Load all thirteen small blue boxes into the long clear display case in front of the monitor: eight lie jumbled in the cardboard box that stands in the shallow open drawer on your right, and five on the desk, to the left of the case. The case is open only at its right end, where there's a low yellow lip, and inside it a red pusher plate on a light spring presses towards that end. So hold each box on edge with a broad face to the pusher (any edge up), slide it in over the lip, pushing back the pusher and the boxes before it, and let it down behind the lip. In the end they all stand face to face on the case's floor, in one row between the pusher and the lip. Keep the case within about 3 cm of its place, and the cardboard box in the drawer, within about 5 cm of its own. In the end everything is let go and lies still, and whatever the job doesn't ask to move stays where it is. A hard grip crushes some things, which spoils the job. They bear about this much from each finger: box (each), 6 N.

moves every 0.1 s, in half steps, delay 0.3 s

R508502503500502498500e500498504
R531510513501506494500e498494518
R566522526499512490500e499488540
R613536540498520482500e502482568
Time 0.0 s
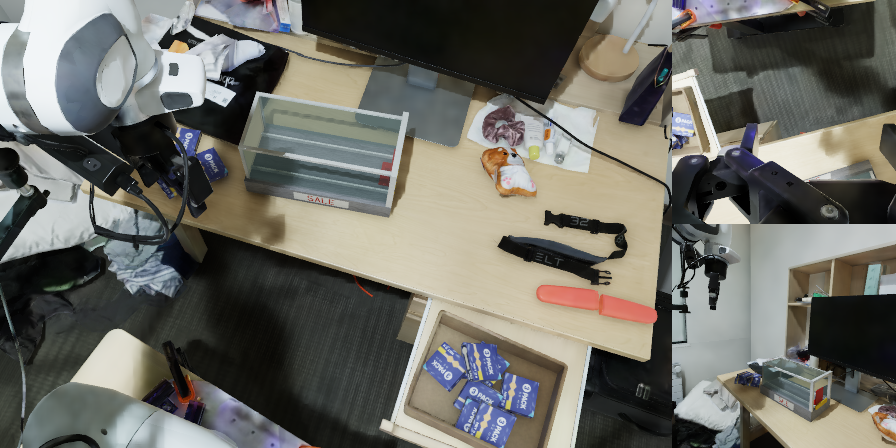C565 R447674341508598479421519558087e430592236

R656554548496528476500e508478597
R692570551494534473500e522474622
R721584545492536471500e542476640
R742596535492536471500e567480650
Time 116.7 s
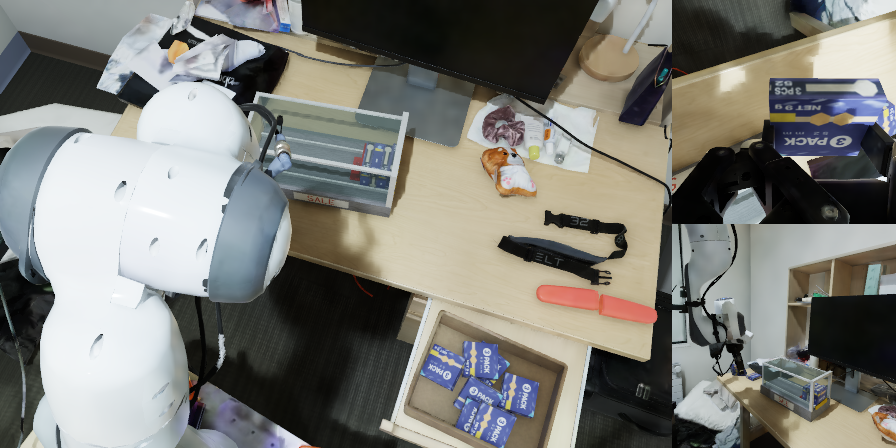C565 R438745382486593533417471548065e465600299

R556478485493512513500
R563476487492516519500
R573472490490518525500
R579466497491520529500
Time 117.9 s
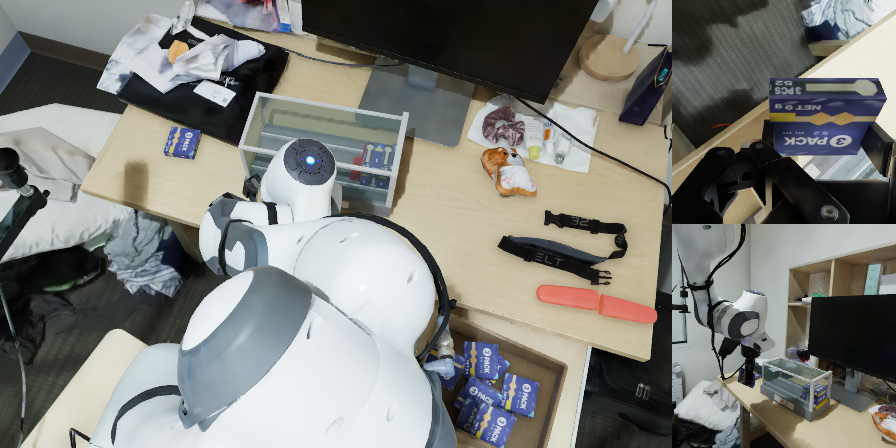C565 R471741365470593519442466574065e500607264

R610452526498524528500
R614456526498524528500
R616460524496524528500
R621466522496526528500
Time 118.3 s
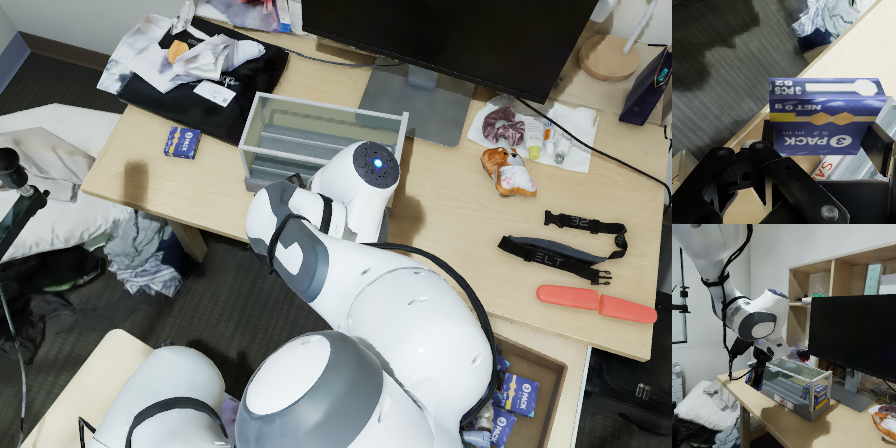C565 R483739363460590517455464582065e507614254

R623470521496526528500
R625474521496526526500
R627476519494526526500
R626478523494526526500
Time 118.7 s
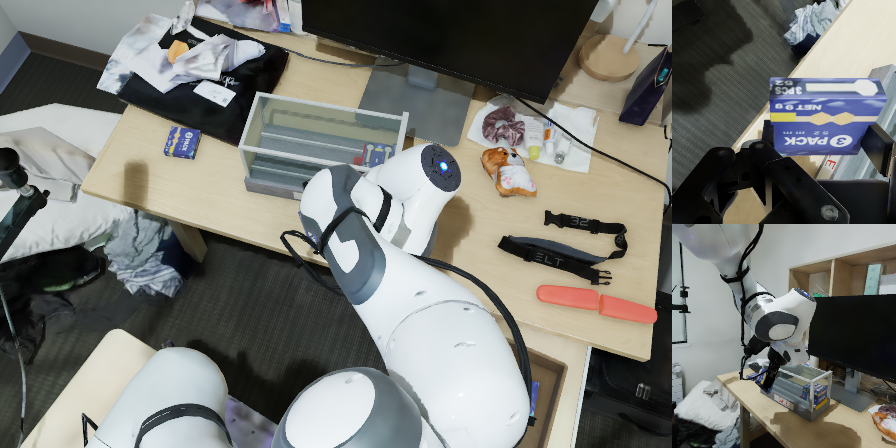C565 R495737362452586517467464587065e511620250

R626482527494524528500
R626486529492524527500
R625490535492524527500
R625494539492526527500
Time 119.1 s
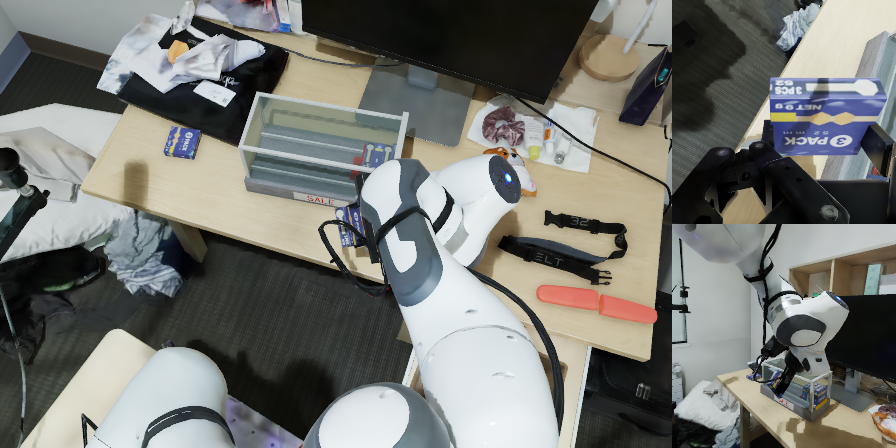C565 R512736362444580519484466593065e516626249

R625498541490526527500
R620506551487528529500
R615512558487528529500
R609518566485528529500
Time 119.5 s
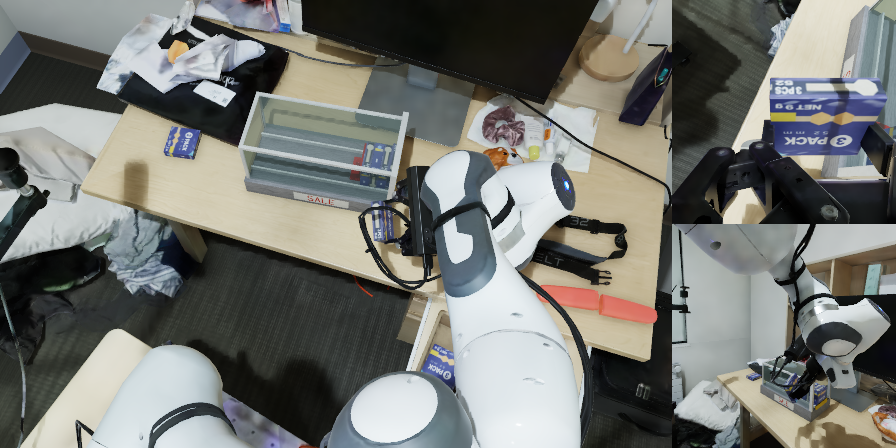C565 R526737364437575521496470595065e520634253

R596526575485530529500
R585534580485530531500
R579538583485530531500
R571544584483530531500
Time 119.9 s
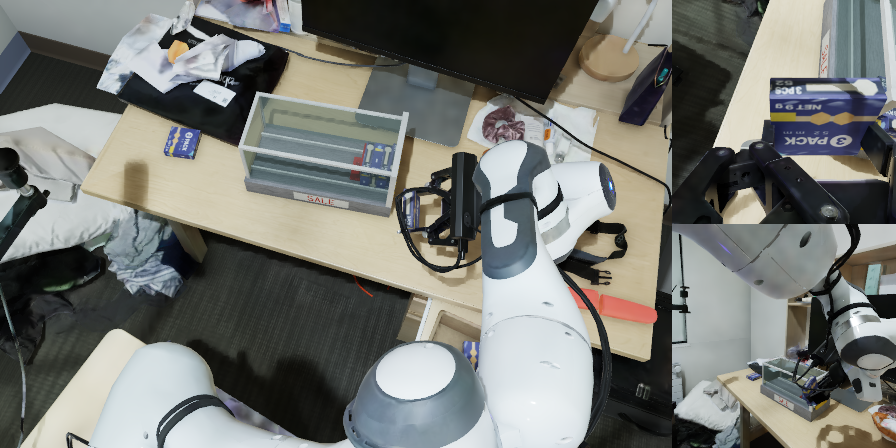C565 R538739372431568524510475596065e524644263

R565550584483530531500
R559552581483530531500
R541556578483532531500
R526560572483534531500
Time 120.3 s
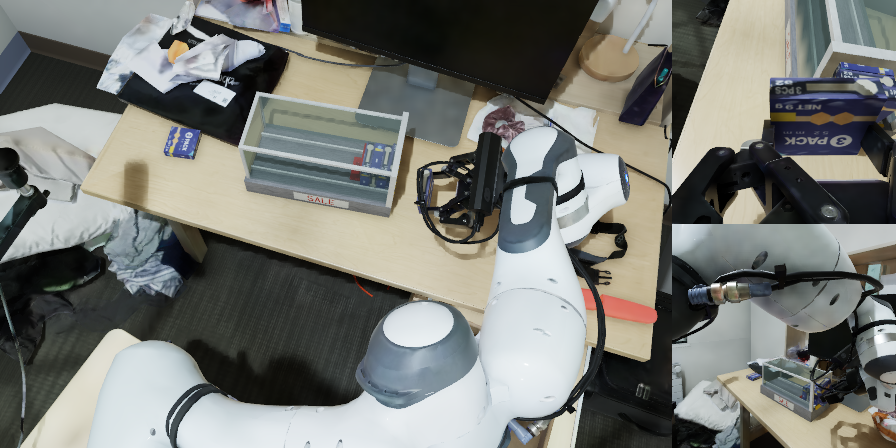C565 R544744385426562528522483596065e525658277

R517560560483534529500
R517552540484530525500
R508542521486522519500
R504530504489516513500e488530519
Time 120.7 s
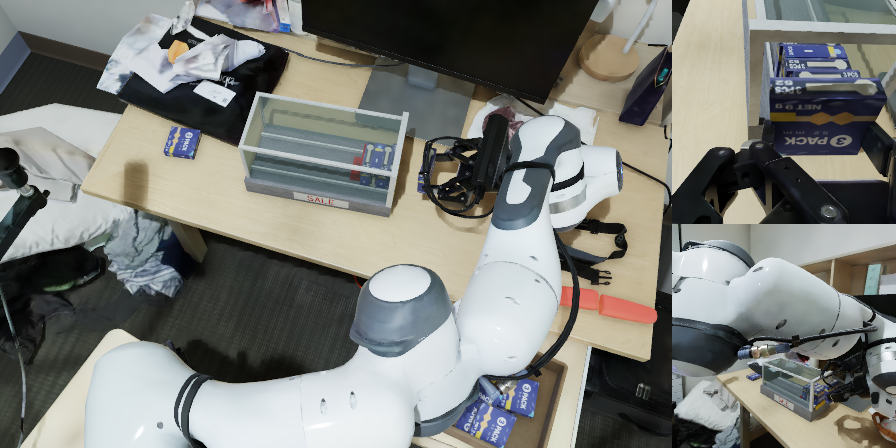C565 R544750400423554534535491593065e522671291

R500522496491510511500
R505522492491510507500
R509520491490508503500
R509520491492508503500
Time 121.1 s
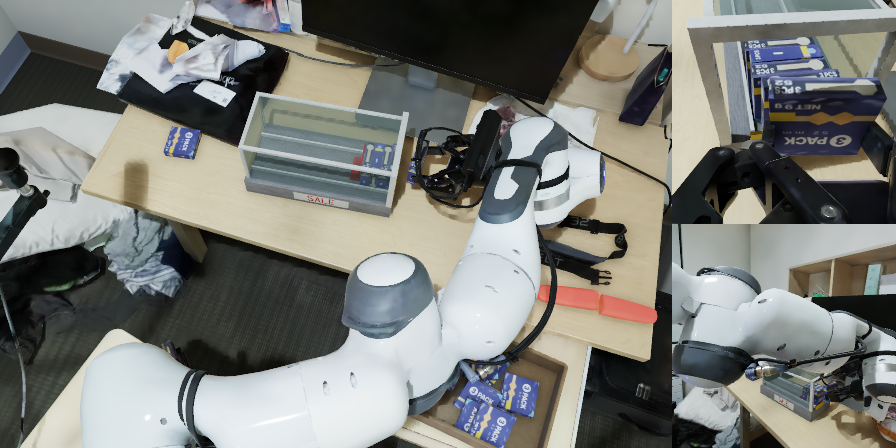C565 R541753405421550537540495592065e519677296

R509520491492506503500
R507522491490506503500e498498504
R507522491490508503500e498498504
R513522487492506501500
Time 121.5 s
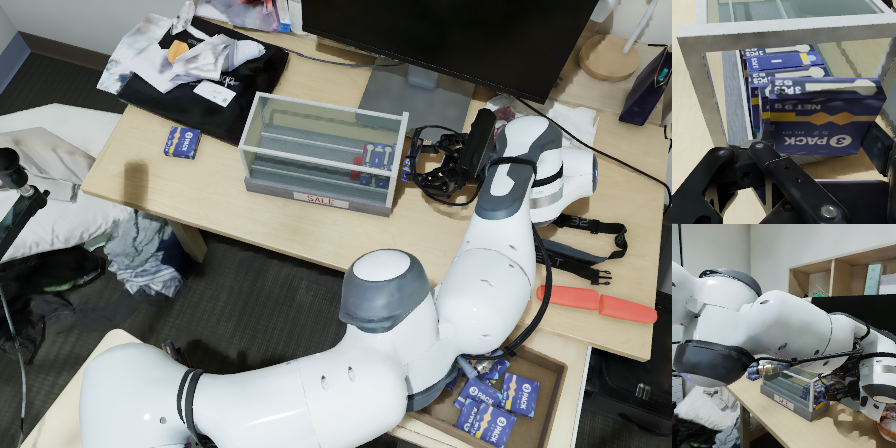C565 R539754406421549536540496592065e519677297

R519516484492506499500
R524512482494506499500
R526512480494506499500
R524514482494506499500
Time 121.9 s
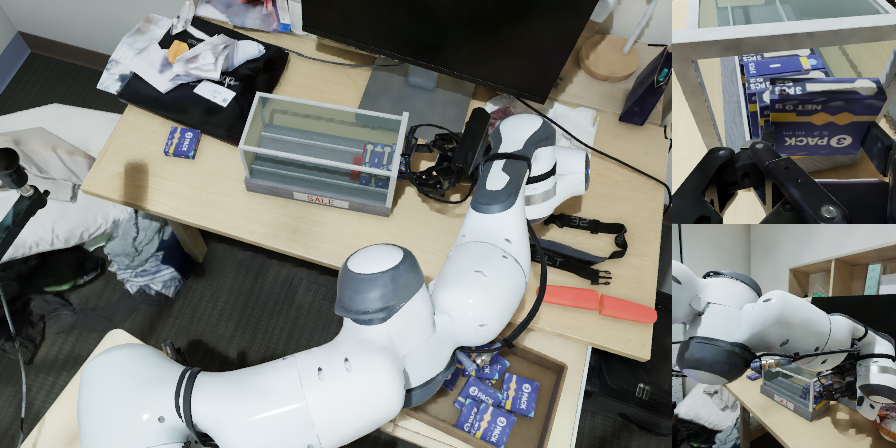C565 R536755408420548536540498592065e518677299

R524514482494506499500
R521510484494506499500
R517506489496504500500
R509500493
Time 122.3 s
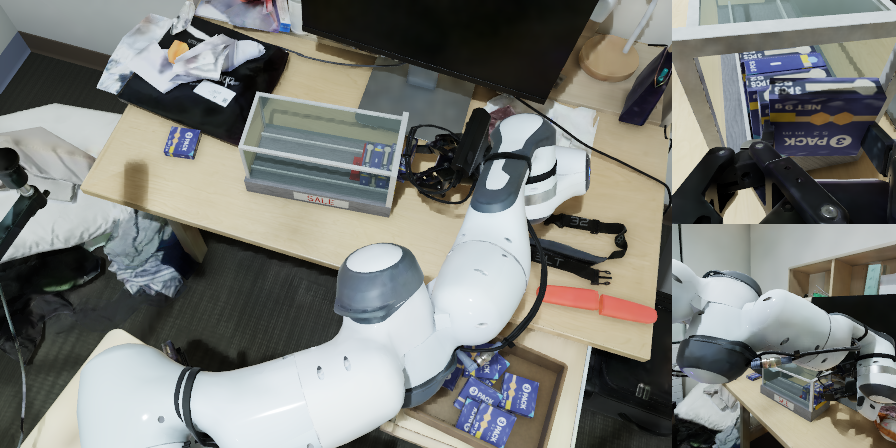C565 R537756407420549536540498592065e518677299

R502498498
hold
R496498502
R496500502
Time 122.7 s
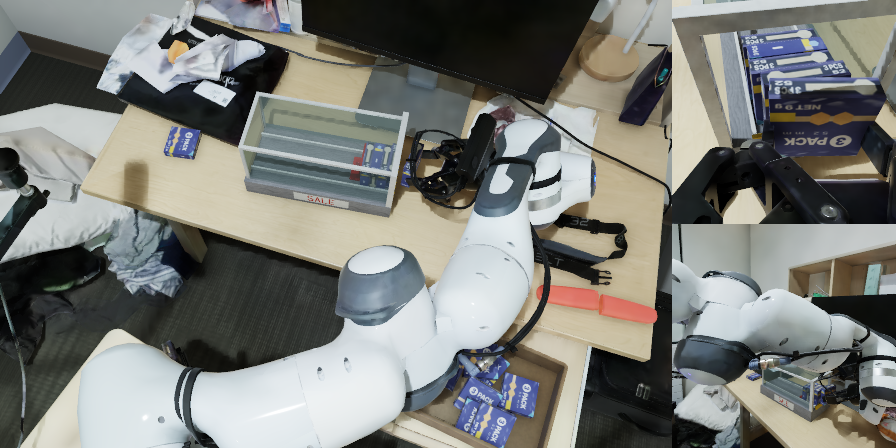C565 R540757405421550537542499591065e518677298

R496500502
R496500502
hold
hold
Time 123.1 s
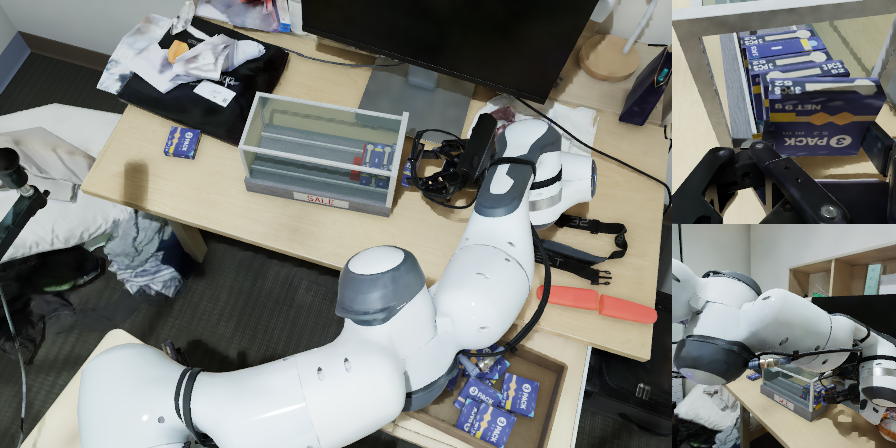C565 R539757405421550537542500591065e518677298

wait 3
R482504502500494502500
R461508507502490502500
R445508509502484502500
R437508509502478502500
R454506502502482502500
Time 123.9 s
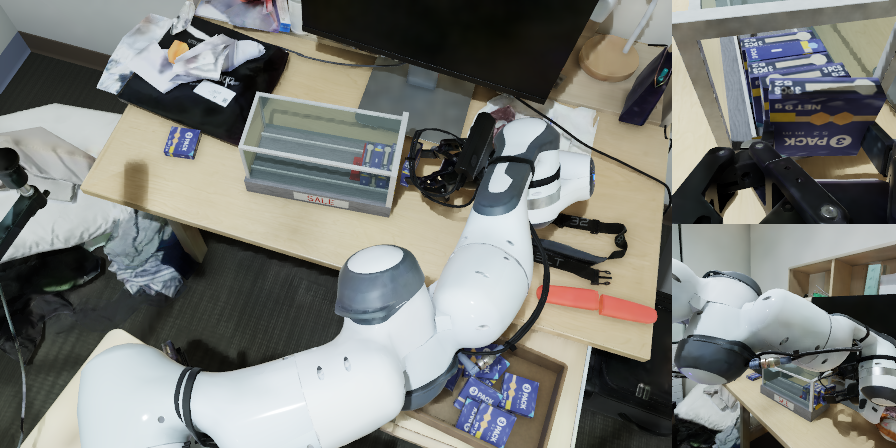C565 R538757406421550536542500591065e518677299

R460506501502482500500
R466508497502484500500
R472508496504484500500
R482514494504488500500e484512523
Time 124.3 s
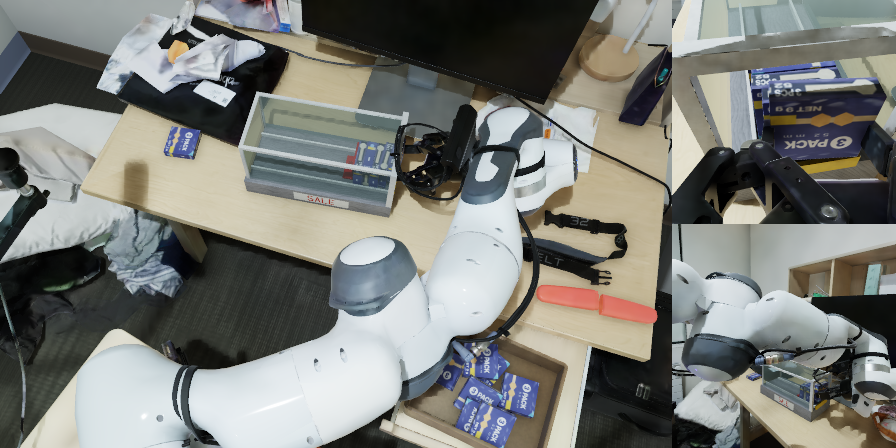C565 R529757408418549529534502594065e516677302

R493520493504492500500e484516523
R499526494
R503524494504498500500
R502520496
